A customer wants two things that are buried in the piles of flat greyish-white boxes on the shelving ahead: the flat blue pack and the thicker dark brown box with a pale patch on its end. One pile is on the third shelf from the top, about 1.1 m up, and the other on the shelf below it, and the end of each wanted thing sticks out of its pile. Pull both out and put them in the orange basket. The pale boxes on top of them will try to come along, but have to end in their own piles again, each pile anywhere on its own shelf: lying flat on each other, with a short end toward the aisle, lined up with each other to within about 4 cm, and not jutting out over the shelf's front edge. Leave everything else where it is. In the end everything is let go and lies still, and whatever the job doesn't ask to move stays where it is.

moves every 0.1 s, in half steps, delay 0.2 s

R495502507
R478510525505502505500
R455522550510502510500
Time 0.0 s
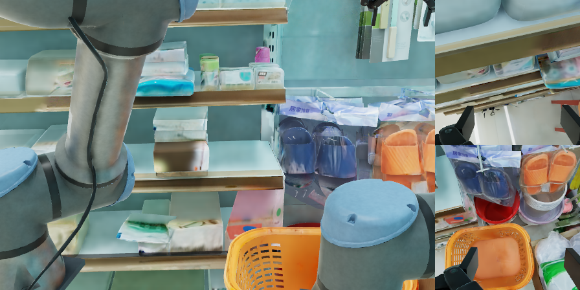C521 R587526469511588546597500476088 L417524507509588547598499481087

R428536571517504515500
R403546587520504518500
R379552589521506524500
R362558584521506533500
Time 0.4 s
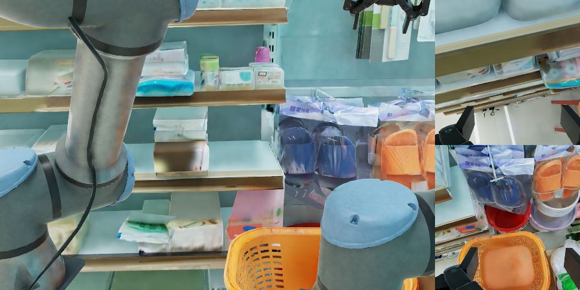C521 R576531480506584554596510475088 L417524507509588547598499481087

R347560571522504537500
R338562557520504541500
R336560537516502542500
R344556517512502542500
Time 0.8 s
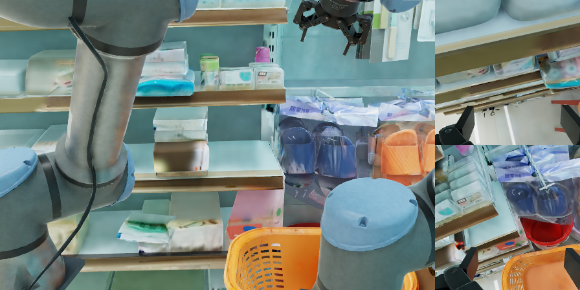C521 R550541494490575565591534475088 L417524507509588547598499481087

R357550500510500541500
R375542488508498539500
R399534483505498534500
R425526482501498526500
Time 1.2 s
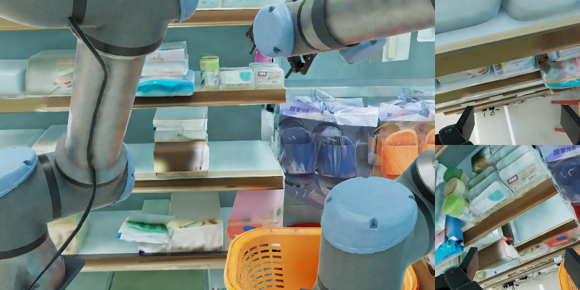C521 R523551495472565570579558478088 L417524507509588547598499481087

R453516487501500516500
R480506494499500506500
R493500497
hold
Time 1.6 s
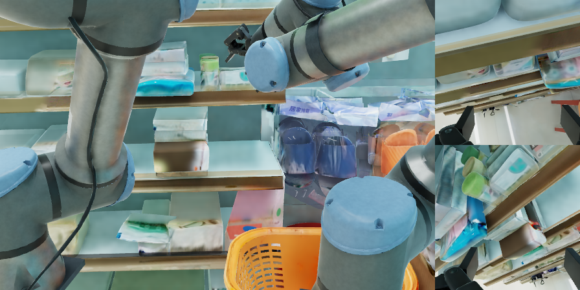C521 R513554493464561571571567479088 L417524507509588547598499481087

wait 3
R498498502
R493500507503500504500
R484500513505502505500
R475500519506502509500
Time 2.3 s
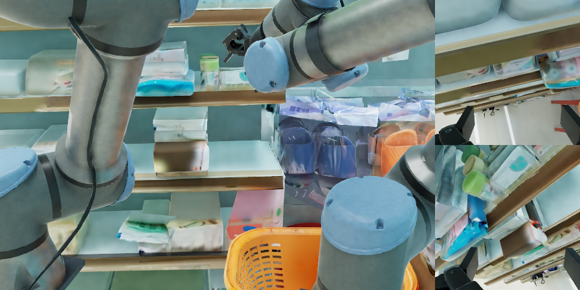C521 R513554493464561570571567479088 L417524507509588547598499481087

R468500525506502509500
R463502530507502513500
R458502533509504515500
R452504534510506518500
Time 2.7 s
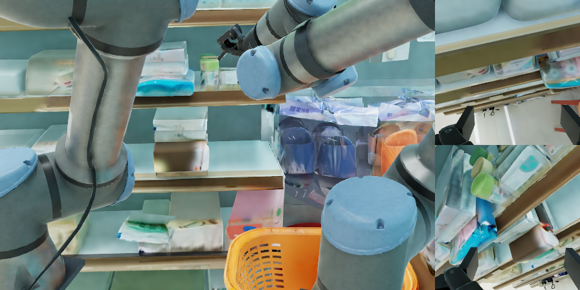C521 R507554497461556573567572481088 L417524507509588547598499481087

R449508532512506520500
R449508531511504522500
R450510526511504522500
R452512524511504524500
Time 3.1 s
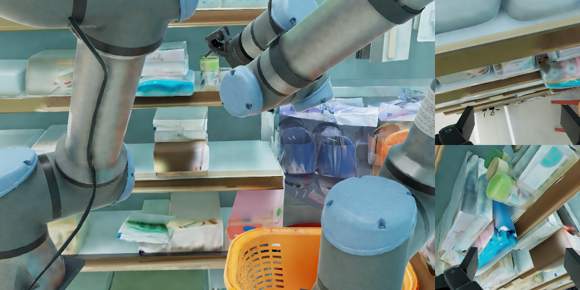C521 R498554503457545578556581484088 L417524507509588547598499481087

R451514520511504526500
R456518515511504526500
R461520508509504527500
R466522503510504529500
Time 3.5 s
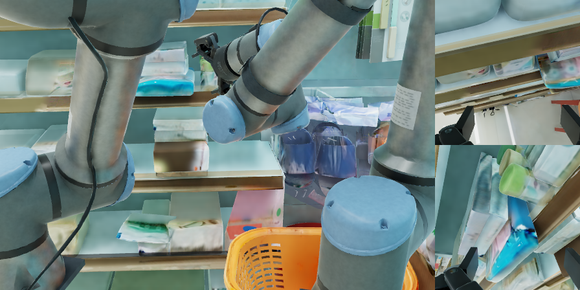C521 R490556507453532582542590489088 L417524507509588547598499481087

R471522500510504529500
R475522497509502527500
R482522491507502525500
R487522488505500526500
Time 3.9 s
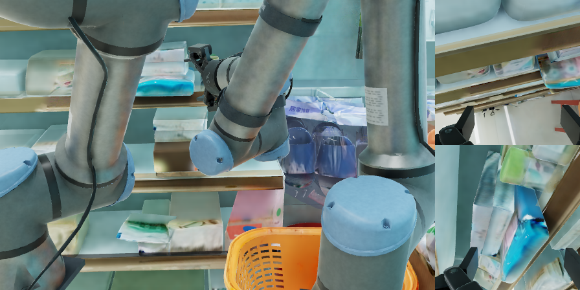C521 R484559508450518585525597494088 L417524507509588547598499481087

R491522485505502524500
R495520487504500522500
R497518486504500520500
R502516487503500518500
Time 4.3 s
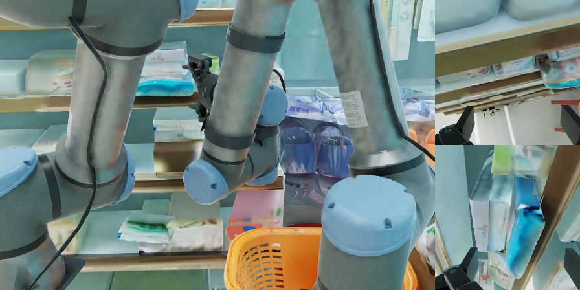C521 R482563505449507586510599498088 L417524507509588547598499481087

R502514487503500514500
R502512491502500510500
R501508494
R499504496
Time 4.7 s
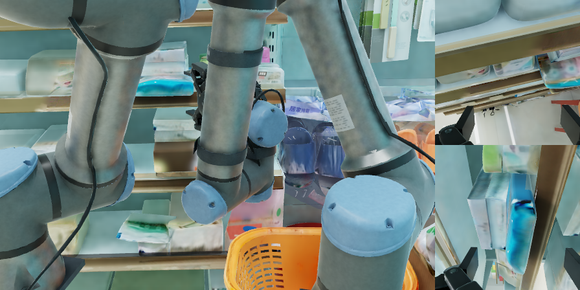C521 R482565504449500586500600500088 L417524507509588547598499481087

hold
hold
hold
hold
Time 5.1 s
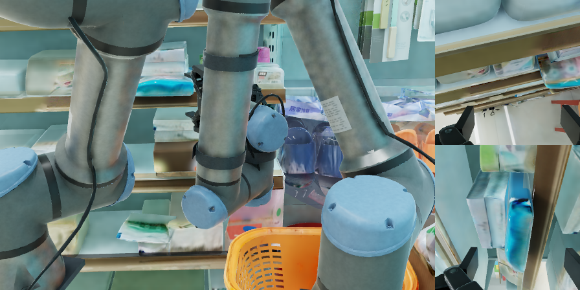C521 R482566503448500586500600500088 L417524507509588547598499481087

L508504500504500499500
L527518501513504495500
L555538499526508489500
L577554499540512484500
L593566496548516484500
L599572495552518486500
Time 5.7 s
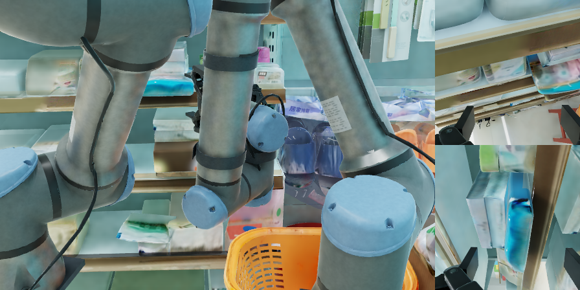C521 R482566503448500586500600500088 L425530507516580558597497477087

L598574491551520488500
L587568489547518491500
L569556488538516495500
L545538491524510497500
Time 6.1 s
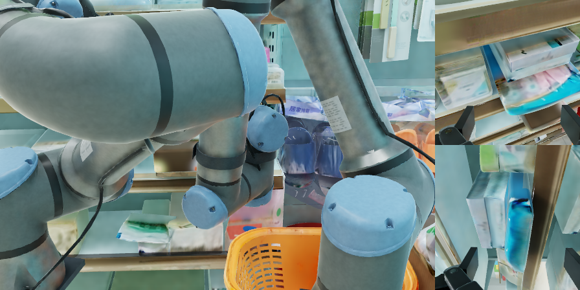C521 R482566503448500586500600500088 L443543506530557577594498465087

L520516496510506498500
L504504499
hold
hold
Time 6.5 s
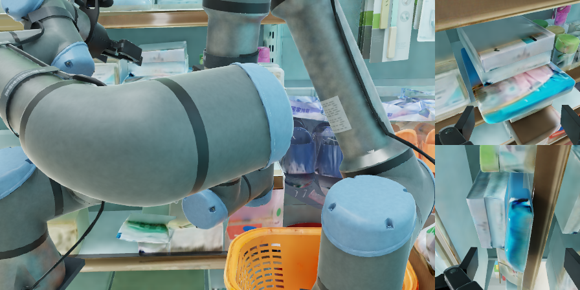C521 R482566503448500586500600500088 L448548504535548580592500460087

hold
hold
R496500509500500500480 L508502509502500500460
R491502518500500500480 L514506518504500499460
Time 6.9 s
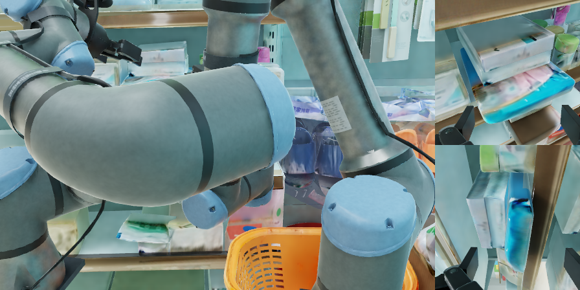C521 R482566503448500586500600500088 L448548504535548580592500460087

R487502527500500500481 L521514524505500497460
R485506527 L520514527505500497460
R485504527 L520514527504500497460
R485504525 L519514525504500497460
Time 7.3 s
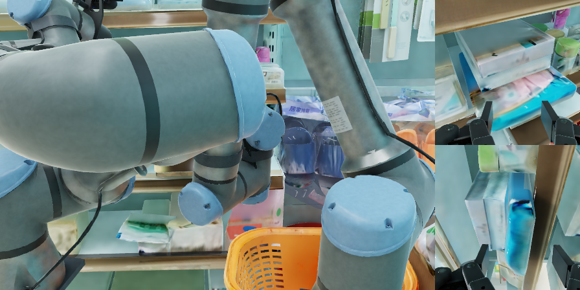C521 R480565507448500586499600500068 L451549508535545582592501460045

R487504525 L519514525504500497471
R487504525 L519514523504500497488
R487504525 L519512525504500497495
R485504525 L519514525504500497500
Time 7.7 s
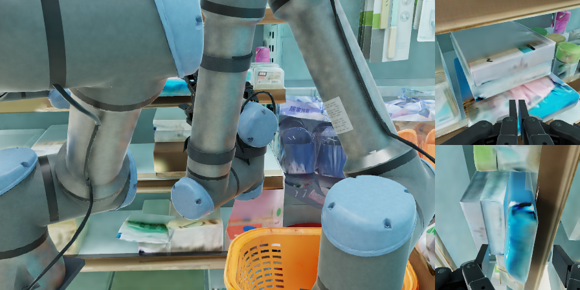C521 R478566511448500586499600500068 L454550513536542583592501460000

R485504525 L521514524505500497500
R485504527 L521514524
R485502527 L521514524505500497500
R485502527 L519512525
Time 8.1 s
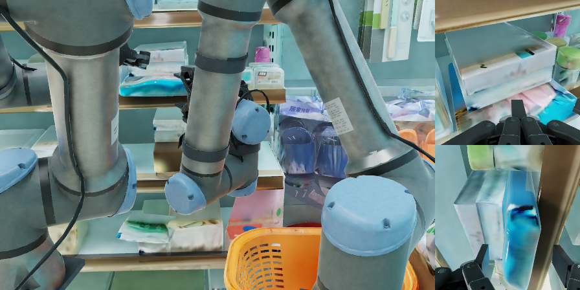C521 R475566515448500586499600500068 L458552517536539585592501460000

R485502525 L517512525505500497500
R486504523 L517512525
R488504521 L514514528
R491504516 L510510520
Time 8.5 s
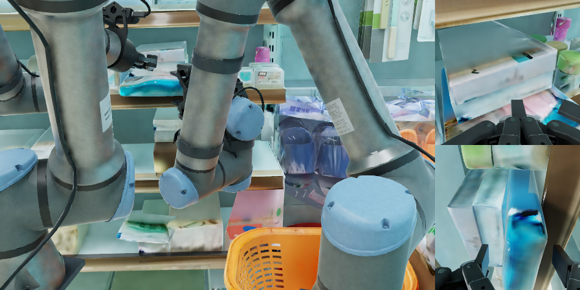C521 R472566520448500586499600500068 L461554522537536586592500460000

R493504514500500500480 L512510518
R494504511500500500480 L515512515
R498502509500500500460 L513510512
R499502504500500500461 L505506505
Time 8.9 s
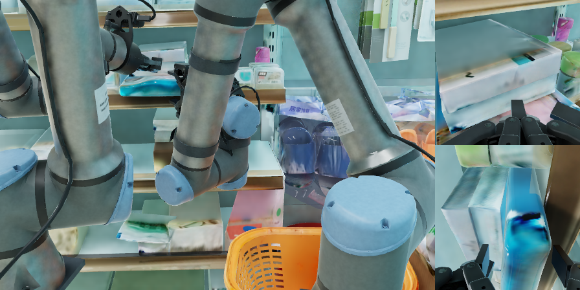C521 R471566522448499586499600500053 L463556526537536586592500460000

R500502502500500500466
R500502500500500500478
R500500500500500500481
R500500500500500500481
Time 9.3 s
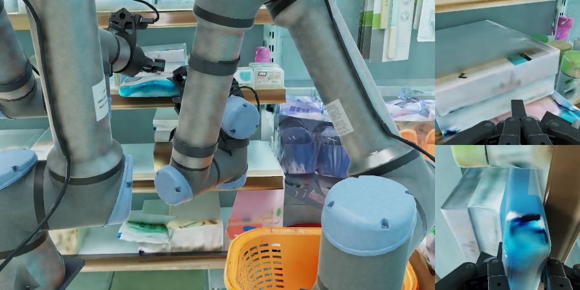C521 R471566523448500586499600500032 L464557526537536586592500460000

R500500500500500500481
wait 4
L500500510
L498500523
R500500492 L498500531
R501500485500500502490 L498500533
R501500485 L500500520
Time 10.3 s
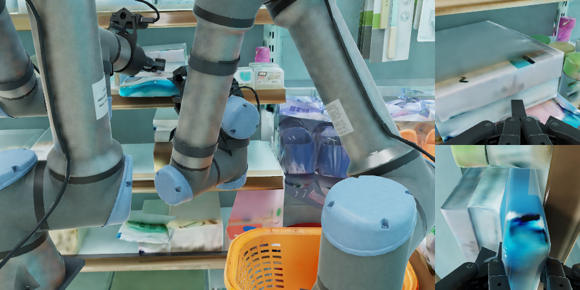C521 R471566523448500586500600500032 L464557529537536586592500460000

R500498482 L500498510
R501500475
R501500465 L500498500
R502500469 L500498498
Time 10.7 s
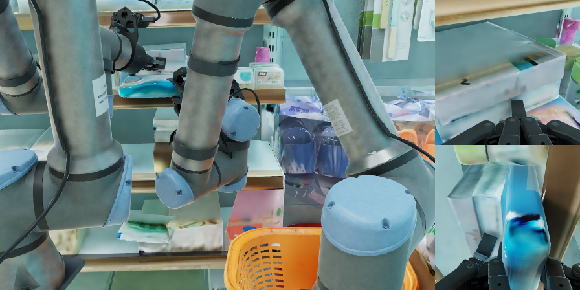C521 R471566519448499586499600500032 L464557532537536586592500460000

R500498469
R500498469 L500498500
R501498465 L498500500
R502500467 L498498500
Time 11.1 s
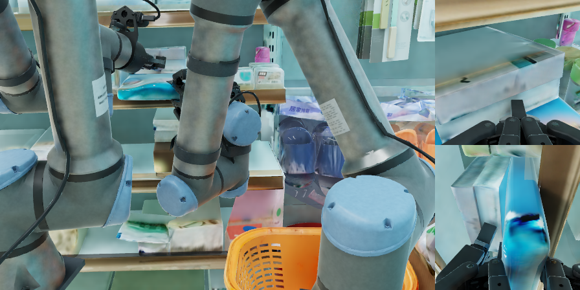C521 R471566514448499586499600500032 L464556532537536586592500460000

R502500477
R502500477
R501498473
R501498465
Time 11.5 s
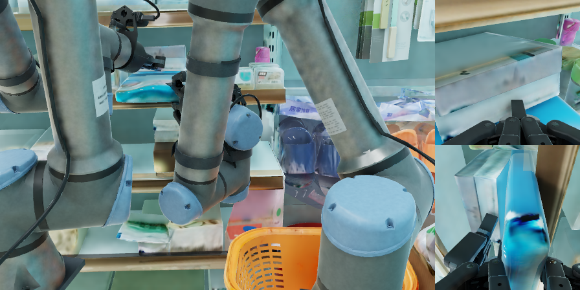C521 R472566509448499586499600500032 L463556532537536586592500460000

R501498465
R501500475
R501500475
R501500475
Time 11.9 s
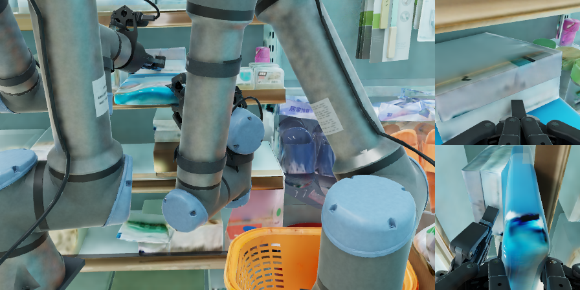C521 R472566503448499586499600500032 L464556532537536586592500460000

R502500467
R502500467
R501500465
R502500477
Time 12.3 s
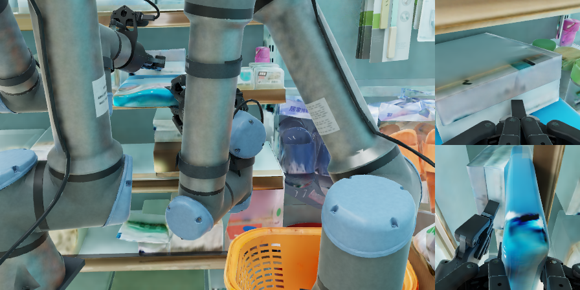C521 R472566498448499586498600500032 L463556532537536586592500460000

R502498477 L498496488
R502498477498500500490 L496492478
R502496467 L494488469
R502496467496500501490 L494490469
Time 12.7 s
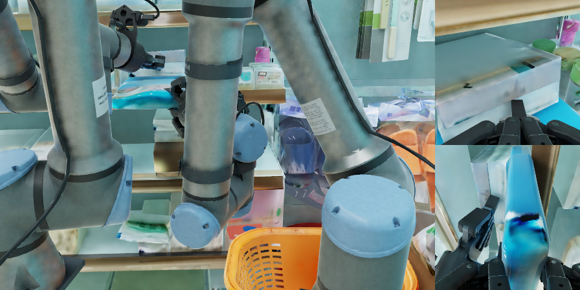C521 R472566494448499586499600500032 L463555530537536586592500460000

R502494467 L492490469
R502492467494500499490 L492490471
R502492467 L492490471
R502490467494500499490 L494490469
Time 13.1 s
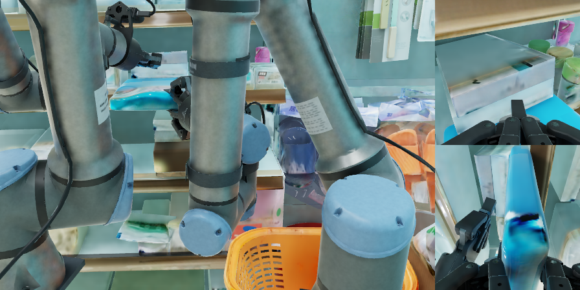C521 R473565488449501586498600498032 L462553525537536586592500460000

R500496478 L496494478
R500492480496500501490 L496494478
R501494475496500499490 L495494476
R502490469494500499490 L494490469
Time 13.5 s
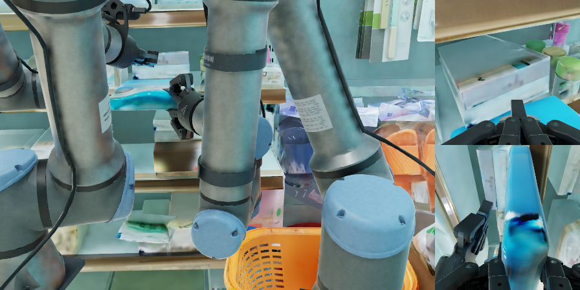C521 R473564483449503586498600495032 L461551521537536586592500460000

R502490469494500499490 L494490469
R503484473492492500490 L495492474
R505478475489482498490 L496492480
R508474478487476498490 L499492486
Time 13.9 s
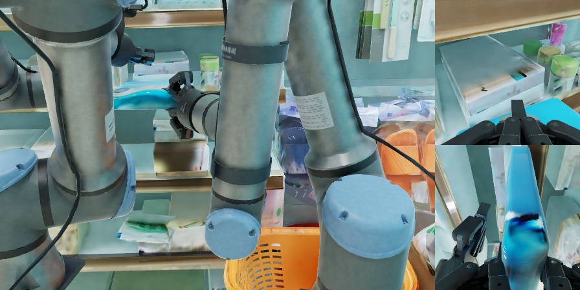C521 R473562478448507585499600491032 L460549515537536586592500460000

R507482484490482500490 L500494488
R507484484490482500490 L500494488
R507484484489480498490 L499494486
R513474481487476498490 L499492484
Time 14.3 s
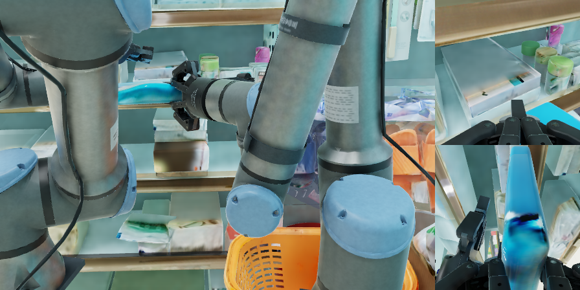C521 R474558474438513577501599485032 L459548513537536586592500460000

R507482486491482498490 L500496488
R509482486490482500490 L500496488
R509484484489480498490 L500494488
R515476481485476499490 L499490484
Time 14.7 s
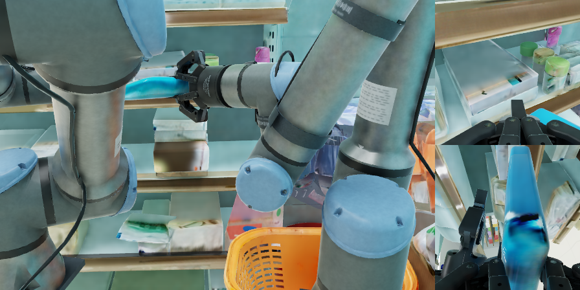C521 R475555471428518567504598478032 L459546511537536586592500460000

R507482486491484498490 L500494490
R510484488489484498490 L500492488
R511484486489482496490 L500492488
R517476482485476497490 L499488484
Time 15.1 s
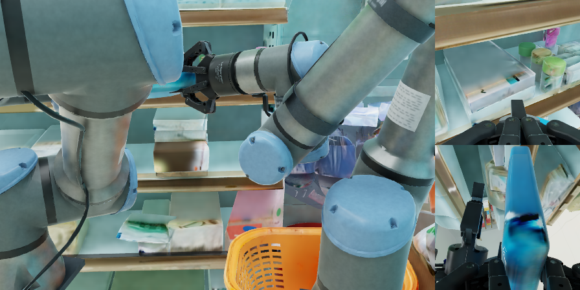C521 R477551469421523557508596472032 L459545509537536586592500460000

R509484486491484498490 L498494490
R512486489489486496490 L498492490
R514488489489484496490 L500494488
R520482488485480495490 L499490486
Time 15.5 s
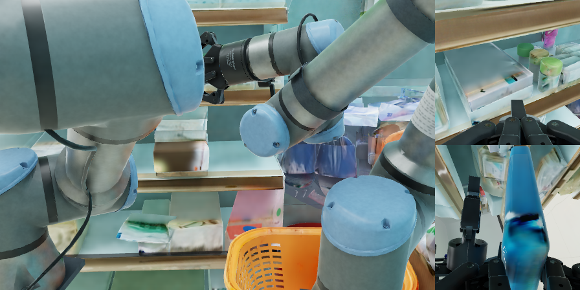C521 R479548466416528546513593467032 L459544507537536586592500460000

R516488487489484496490 L500492488
R514490489489488496490 L498492490
R515490491491488498490 L500494490
R515490493489488496490 L498494492
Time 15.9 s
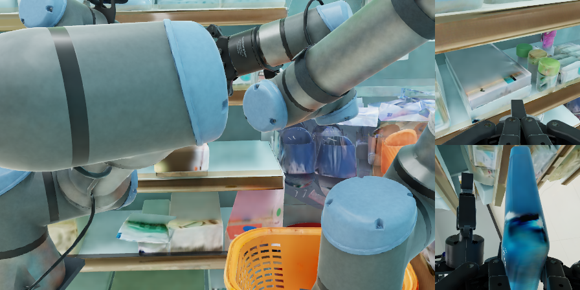C521 R482546464412534534519590461032 L459542504537536586592500460000

R515492493491488496490 L500494492
R513494493491490498490 L499494494
R511494496491492498490 L501494494
R507496496494494499490 L499498496
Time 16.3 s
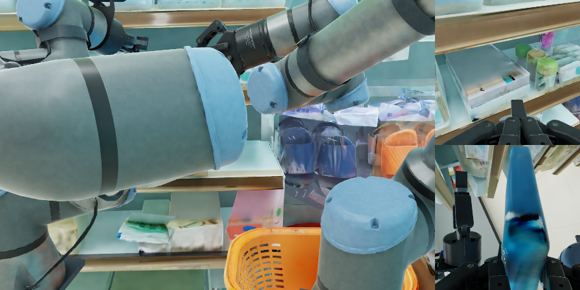C521 R485544462411537526524587457032 L459541503537536586592500460000

R507496496495496497490 L501498496
R507498496496494499490 L499498496
R508496498493494497490 L501496496
R508496498494494499490 L499496496
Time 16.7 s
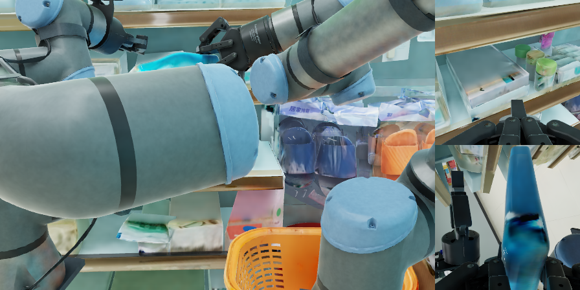C521 R486543462411539521527585455032 L459541502537536586592500460000

R508498498 L499498496
R508498498496498499490 L499498496
R506498499 L499498496
R505496497496496499490 L502498498
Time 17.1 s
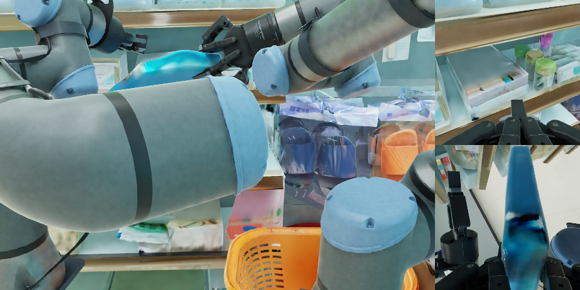C521 R488543461410541518528584453032 L458540501537536586592500460000

R505498497 L500498498
R506498499498496498490 L502498498
R506500499498498498490 L499498496
R506498499496496499490
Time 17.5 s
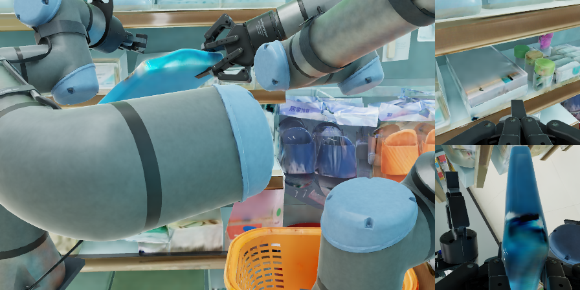C521 R489542461410541515530582452032 L458540501537536586592500460000

R506498499
R504498499496496499490 L500498498
R506498499
R505498497496496499490 L499498496
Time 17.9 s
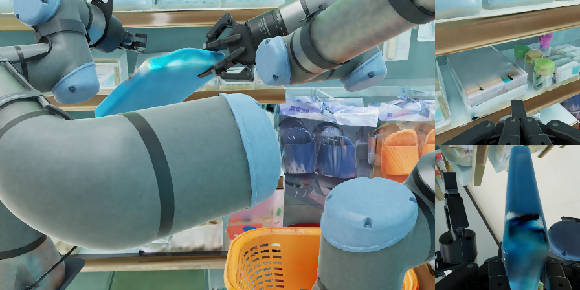C521 R490542461410542513531581451032 L458540501537536586592500460000

R505498497
hold
hold
hold
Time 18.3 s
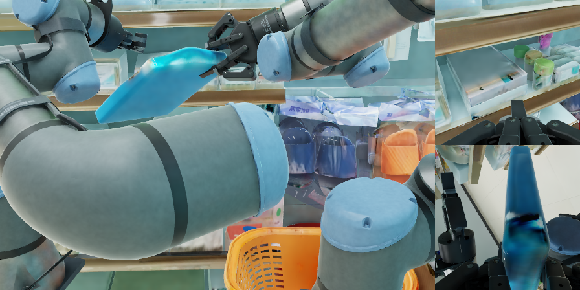C521 R491542460410543511532580450032 L458539500537536586592500460000

hold
R511512516495506495490
R542544557481522487490
R593592608460542475490
R652638637440560467490
R703668631426572464490
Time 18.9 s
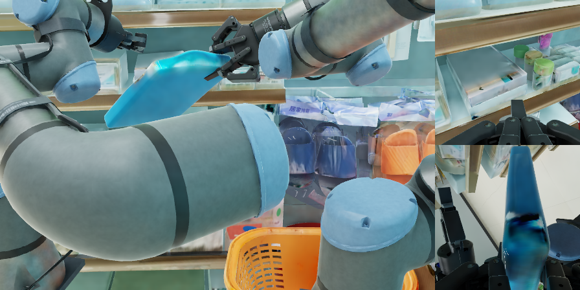C521 R497549469415550516531572438032 L458539500537536586592500460000

R741684597418576465490
R663620549445550478490
R662610515447544482490
R657604491448544486490
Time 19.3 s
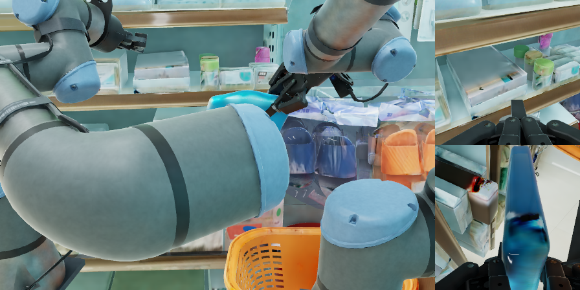C521 R535578488436575519507530405032 L458539500537536586592500460000

R691624478438552484490
R621578472458534492490
R554534483481514496490
R513508495494504499490
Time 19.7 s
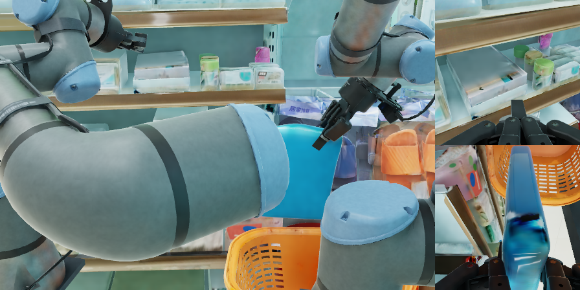C521 R561595485446584509484501401032 L458539500537536586592500460000

hold
hold
hold
hold
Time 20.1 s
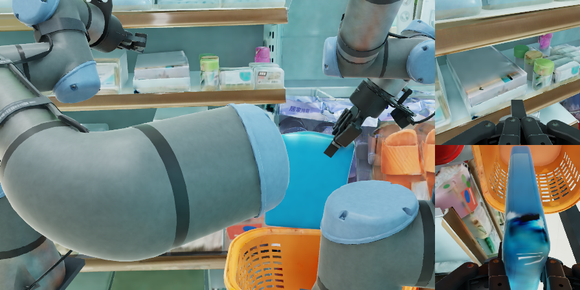C521 R563596485447584508482498402032 L458539500537536586592500460000

R501516504
R505552517
R511606533498500500490
R514658540494500501490
R512694532492500502490
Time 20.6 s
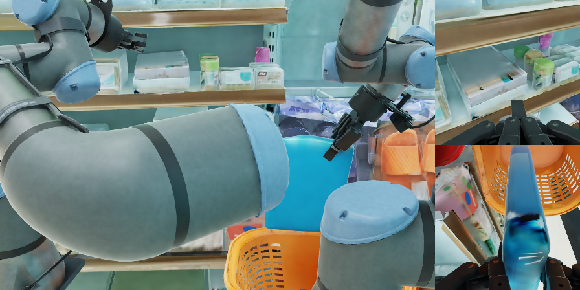C521 R563604488447584508482498402032 L458539500537536586592500460000

R511712516492500502490
R507712496494500501490
R504694479
R502656471496500501490
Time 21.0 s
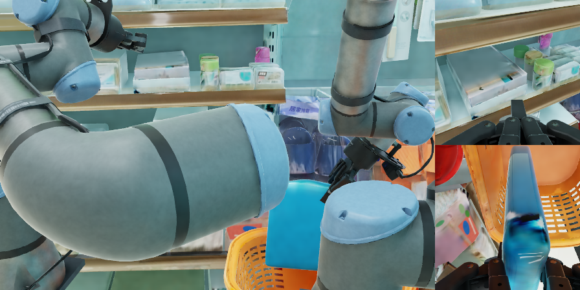C521 R565640492446584504482494402032 L458539500537536586592500460000

R501600473
R501544485
R499510496
hold
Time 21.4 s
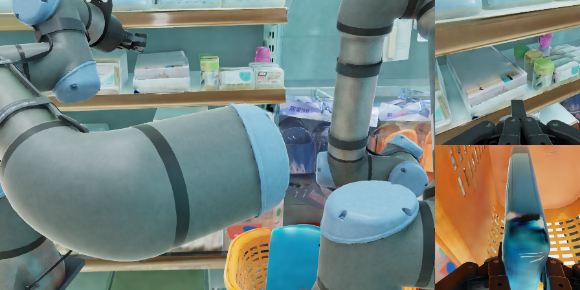C521 R566661488446584503482492402032 L458539500537536586592500460000

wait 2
R500502500
R500504500
R500506500
R500506500
R500506500
R500506500
